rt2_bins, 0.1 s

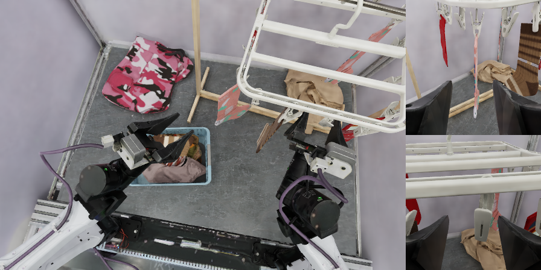R 360 -226 415, 91 -22 35, -26 -97 5, 61. L 302 76 382, 73 -61 31, -65 -76 0, 48. Camera 149 0 858, 28 5 -96, 17 -99 0

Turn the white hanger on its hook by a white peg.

0 127 128 128 129 128 128 194 128 128 128 128 128 128 113
